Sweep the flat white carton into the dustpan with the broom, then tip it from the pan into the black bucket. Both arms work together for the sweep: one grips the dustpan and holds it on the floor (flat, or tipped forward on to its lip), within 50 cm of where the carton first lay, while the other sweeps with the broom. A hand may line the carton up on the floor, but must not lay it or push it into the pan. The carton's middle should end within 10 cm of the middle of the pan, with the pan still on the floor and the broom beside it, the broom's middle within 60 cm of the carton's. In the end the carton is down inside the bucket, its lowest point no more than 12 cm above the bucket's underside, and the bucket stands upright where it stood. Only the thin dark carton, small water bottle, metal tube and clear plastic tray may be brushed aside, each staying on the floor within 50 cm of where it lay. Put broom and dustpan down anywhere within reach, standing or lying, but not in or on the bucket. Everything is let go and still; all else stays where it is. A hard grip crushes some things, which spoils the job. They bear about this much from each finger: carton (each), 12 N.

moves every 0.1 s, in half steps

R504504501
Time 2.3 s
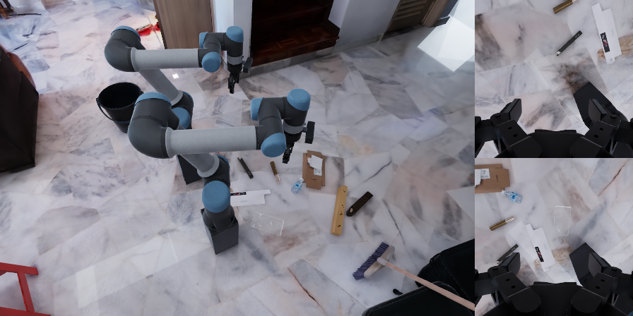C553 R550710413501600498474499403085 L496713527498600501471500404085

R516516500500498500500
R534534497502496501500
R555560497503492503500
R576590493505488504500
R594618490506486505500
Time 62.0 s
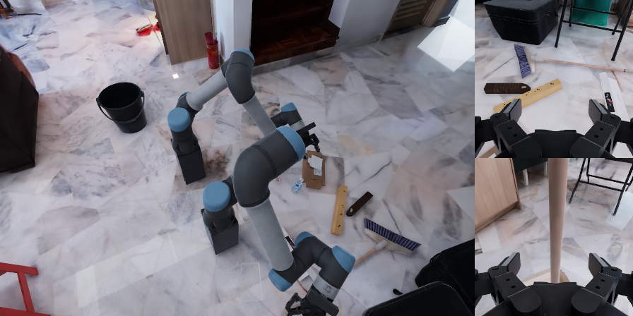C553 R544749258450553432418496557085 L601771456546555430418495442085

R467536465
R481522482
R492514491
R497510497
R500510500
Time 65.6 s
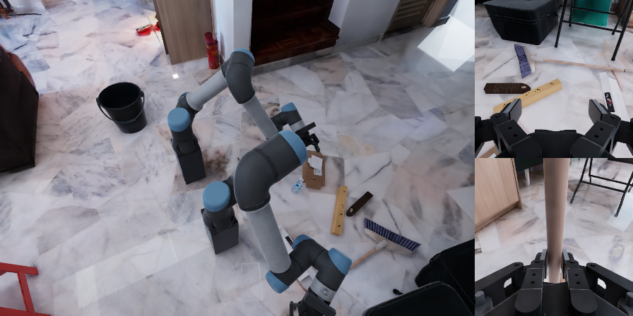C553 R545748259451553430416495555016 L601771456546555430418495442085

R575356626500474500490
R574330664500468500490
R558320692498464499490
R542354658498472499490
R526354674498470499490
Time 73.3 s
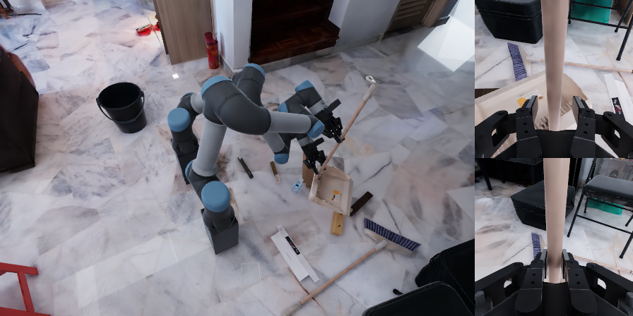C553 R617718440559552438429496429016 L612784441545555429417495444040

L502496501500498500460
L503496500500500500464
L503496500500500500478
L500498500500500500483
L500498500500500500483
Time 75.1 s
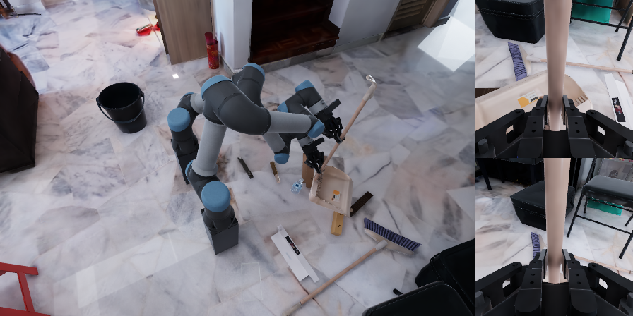C553 R617718440559552438429496429026 L612783441545555429418495444017

R500500500500500500540
R500500500500500500540
R500500500500500500537
R500500500500500500529
R500500500500500500528
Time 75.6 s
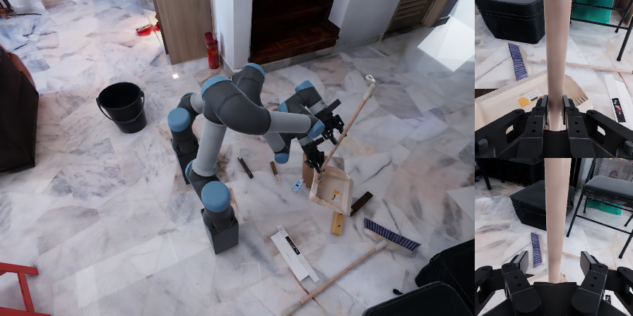C553 R617718440558552438429495429072 L612783441545555429418495444017

R500500500500500500520
R500500500500500500507
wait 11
R464512499505496512500
R394538492515488538500
R354552487517486551500
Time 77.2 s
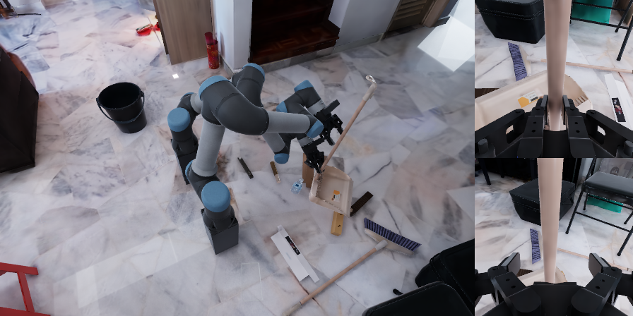C553 R613720439556557440431493428085 L612783441545555429418495444017

R368548489517488545500
R401534490511492533500
R441520495507496519500
R469510497502498510500
R484504500
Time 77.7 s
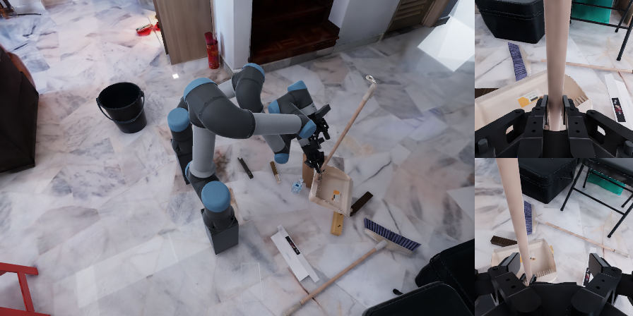C553 R599724438548569446436486425085 L612783441545555429418495444017

R492502501
R496500502
hold
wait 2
R504526467504506501500
R502584398510522506500
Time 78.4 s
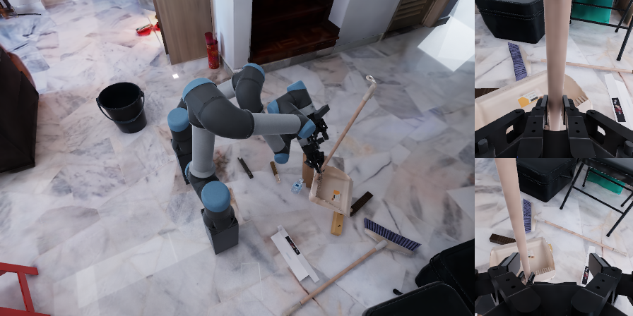C553 R598726437547570446435486425085 L612783441545555429418495444017

R491638330517536511500
R483650316518540513500
R481620351515532510500
R484578401510522506500
R489542444506512502500
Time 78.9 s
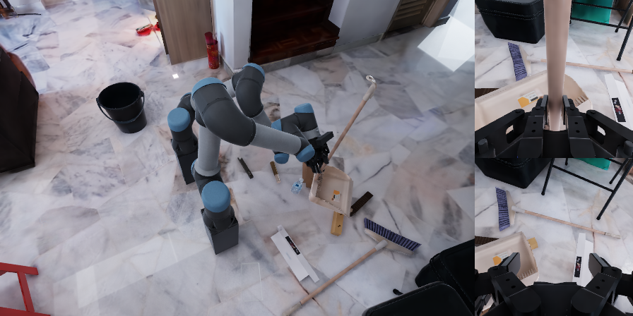C553 R596743416535576445425487435085 L612783441545555429418495444017

R495520472503506500500
R499508486
R501504493
R501502496
hold
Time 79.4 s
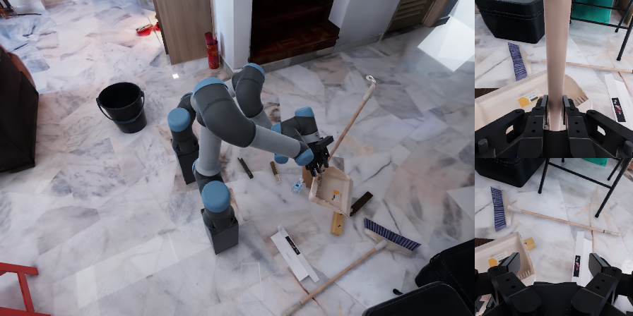C553 R596745413534576445424488437085 L612783441545555429418495444017

hold
R507506501503502500500
R524524497511510499500
R550554487524522497500
R583590476539538494500
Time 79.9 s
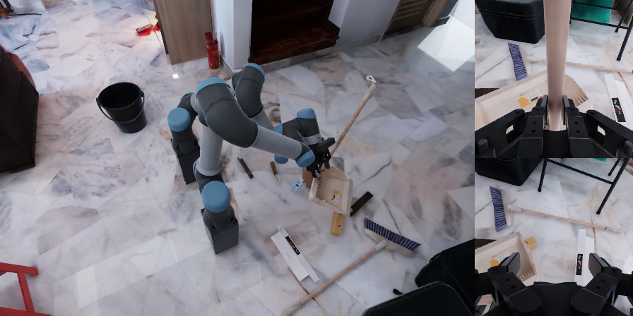C553 R598748412532578447421491439085 L612783441545555429418495444017

R617628460554556488500
R648662442570572485500
R672692420582586480500
R639654431567570483500
R650670412574578481500
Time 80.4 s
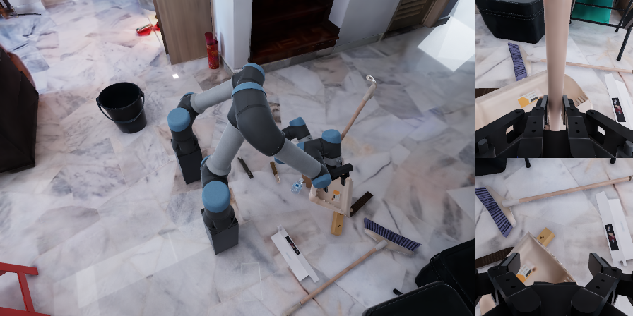C553 R619770404524591467405514471085 L612783441545555429418495444017

R656682389581586479500
R625646407564570483500
R636664379574580481500
R635674352581588479500
R606640377564570483500
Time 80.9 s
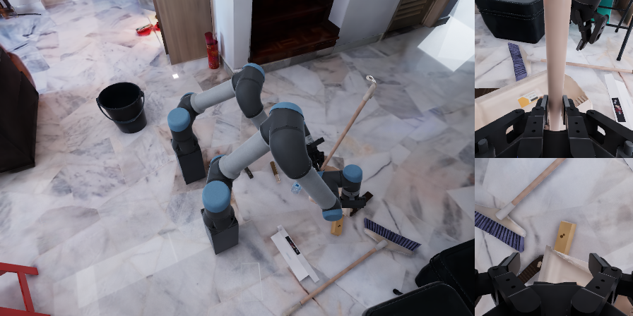C553 R639795387525597493405526519085 L612783441545555429418495444017

R605652353572578480500
R593656333576582478500
R586662311583586476500
R563628347566568480500
R548620344566566480500
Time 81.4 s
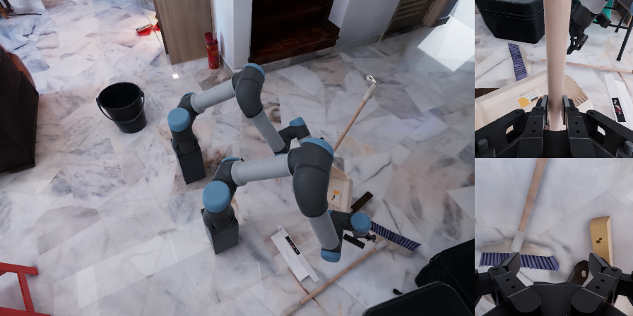C553 R653816363538591517426519564085 L612783441545555429418495444017

R530610350562560482500
R517602355559556482500
R507588370553550484500
R503568400540538487500
R500546435528524492500
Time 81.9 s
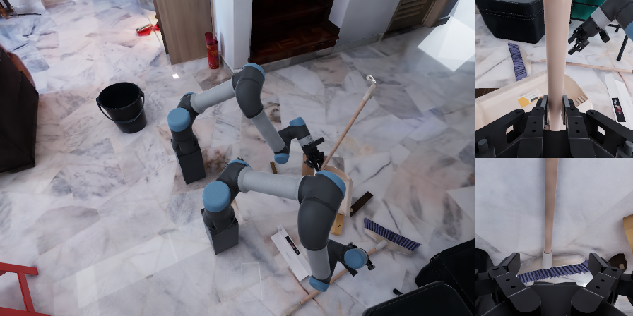C553 R656830343552580529447504585085 L612783441545555429418495444017

R500530463517514496500
R499518483510508498500
R498512493
R500508497
R500508500
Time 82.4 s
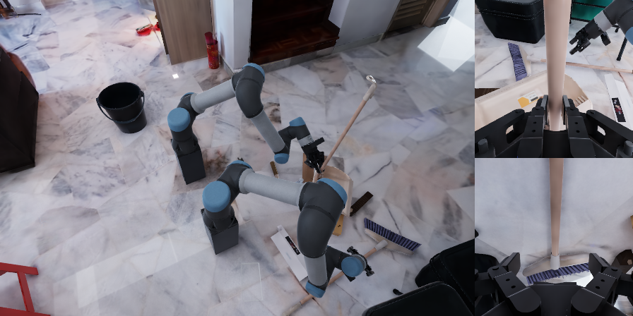C553 R656832339555577531452500588085 L612783441545555429418495444017

R500506500
R500506503
R500502503
R499502502
R500500500
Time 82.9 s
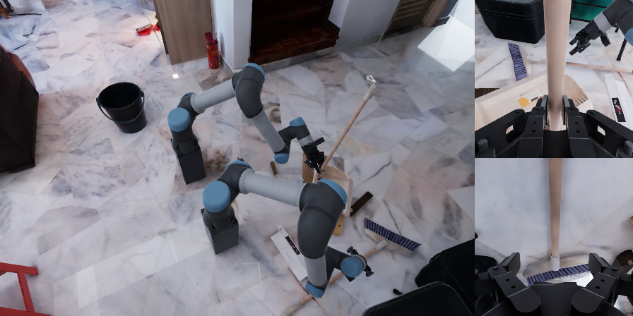C553 R656833339555577531452499588085 L612783441545555429418495444017

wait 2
L488506498500504500490
L453526494504512501490
L398550490507526501490
L333576485510542503490
L267590482510556503490
L301572485509548502490
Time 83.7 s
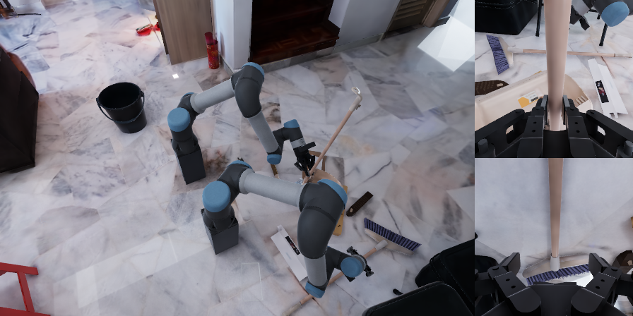C553 R656833339555577531452500588085 L595792440533558426410495456017

L262570485506556502490
L231560491502562501490
L281544493500550500490
L251536497496554499490
L242522502492554501490
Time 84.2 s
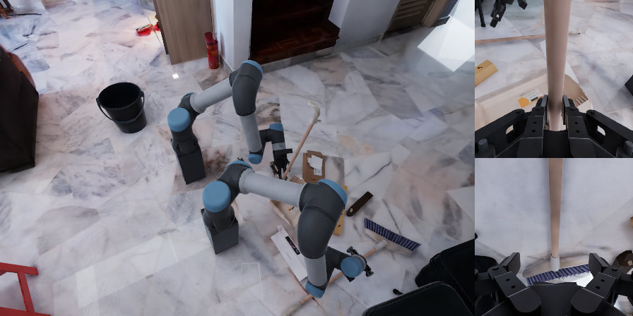C553 R656833339555577531452499588085 L560801439511560421402495483017

L294512502493542499490
L292502505490542499490
L315494506490536499490
L346490506490530499490
L391490502493520499490
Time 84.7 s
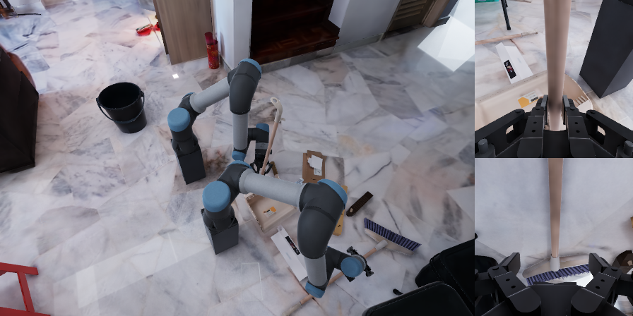C553 R656833339555577531452499588085 L530802440494556418400494503017

L433492502494514500490
L464494499497508500490
L481496497
L488496498
L494496498
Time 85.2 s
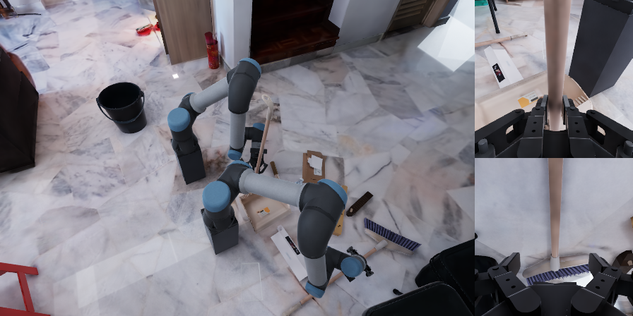C553 R656833339555577531452500588085 L524802441490555417400495508017

L496498499
hold
hold
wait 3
R512530505499500502500
R531596516497498503500
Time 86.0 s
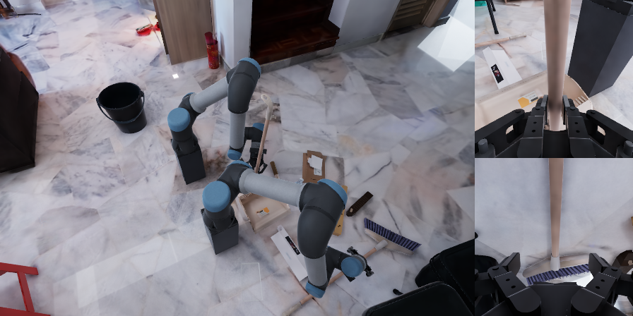C553 R656833340555578531452500588085 L523801441490555417401494508017

R546666529496500507500
R545686533496500507500
R534656528498500506500
R519608521
R507566514
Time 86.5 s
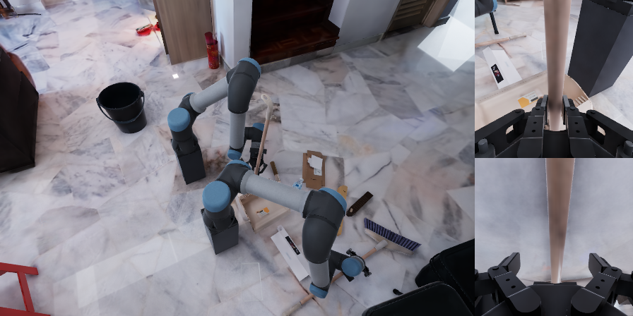C553 R663854343553579529452500587085 L523801441490555417401494508017

R501538508
R498522506
R496516505
R496512502
R496508502
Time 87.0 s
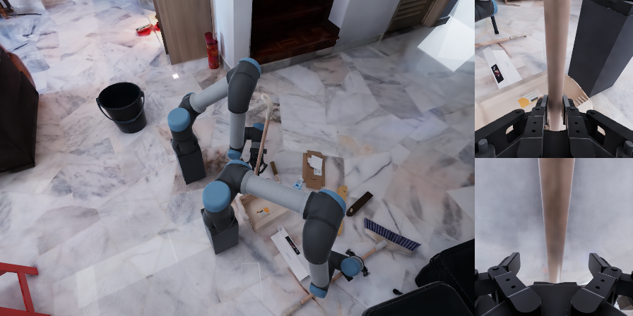C553 R663857344553580530451500587085 L523801441490555417401495508017

R497504500
hold
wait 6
R501496498
R501496498
R501496498500500500460
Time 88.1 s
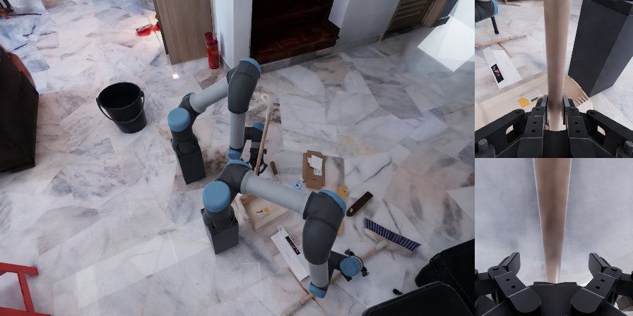C553 R662858344553580530451499587085 L523801441490555417401494508017

R501496498500500500460
R501496498500500500460
hold
R501498498500500500460
R500500500500500500460
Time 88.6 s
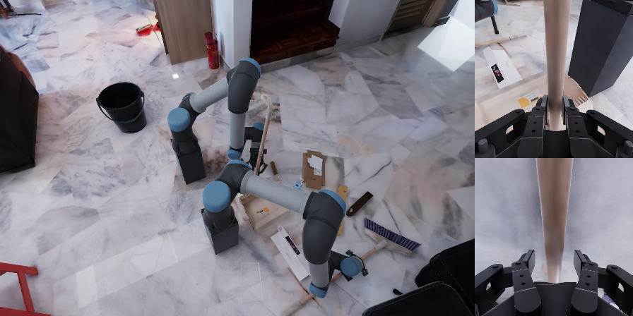C553 R662857344553580530451500587047 L523801441490555417401495508017

R500500500500500500460
R500500500500500500460
R500500500500500500460
R500500500500500500468
R500502500500500500482
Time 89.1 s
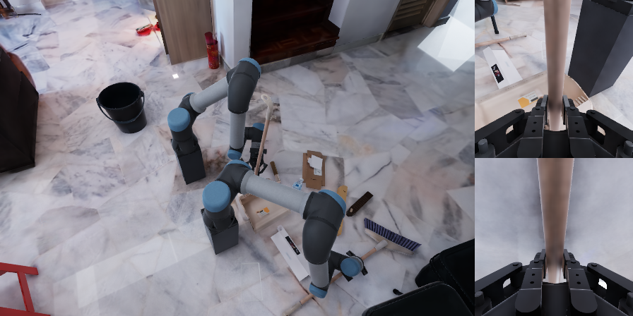C553 R662857344553580530451500587018 L523801441490555417401495508017

R500502500500500500482
R500502500500500500482
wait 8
R499496504500502503490
R503478513504506508490
R507452526506512518490
R508418543512520529490
R506380565513528540490
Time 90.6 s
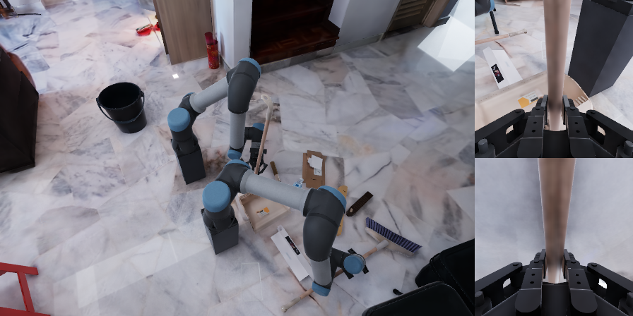C553 R663853346549582529456494589018 L523801441490555417401495508017

R496346586516536550490
R479316605515542560490
R457290626513548566490
R459330601509538552490
R434318612505542554490
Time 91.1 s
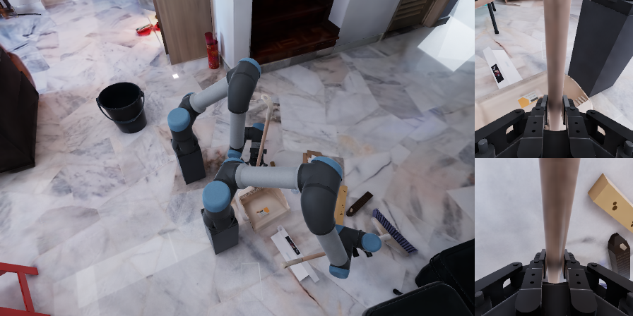C553 R660829360529592528480478595018 L523801441490555417401495508017

R410306620499544557490
R381286632494548560490
R397326607493538549490
R375320609489540548490
R359322606484540547490
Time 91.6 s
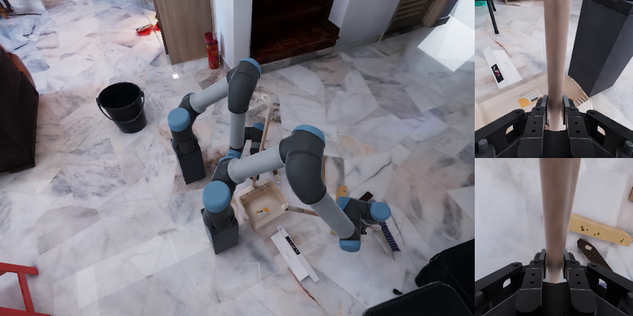C553 R645802377508597522507478597018 L523801441490555417401495508017

R337318606480542549490
R368356582483532538490
R363364576482530534490
R371380564483526530490
R380392556482524524490
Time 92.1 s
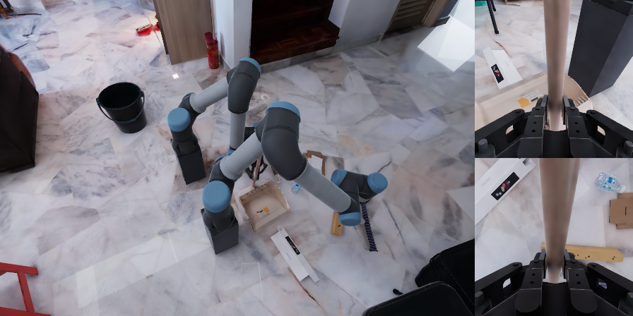C553 R625780390490599513528490595018 L523801441490555417401494508017

R401414543486518520490
R432440529490512512490
R456464518494508508490
R475478511496504505490
R486488507
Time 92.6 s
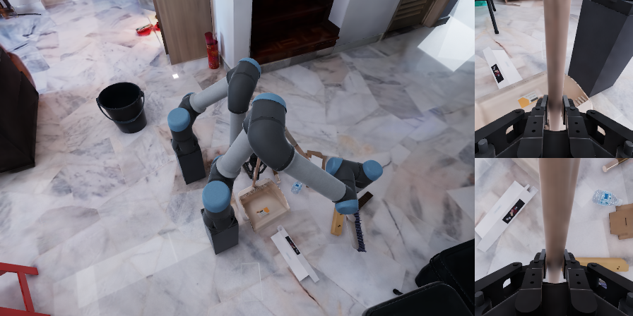C553 R615772394484598509535497594018 L523801441490555417401494508017

R493492505
R495494503
R497494503
R499496502
hold
